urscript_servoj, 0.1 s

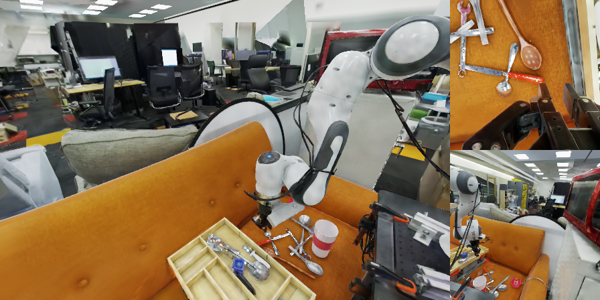R joints -8 54 15 -115 -45 159 68, 514 98 261, -4 -5 -100, 41 91 -6, 22. Camera 335 585 903, 54 -68 -49, -79 -61 -3
servoj([-0.1448, 0.9345, 0.2592, -2.0087, -0.7833, 2.7820, 1.1787])
rq_move(192)

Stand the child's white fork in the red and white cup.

servoj([-0.0381, 0.9563, 0.2362, -1.9520, -0.8244, 2.7369, 1.2053])
rq_move(193)
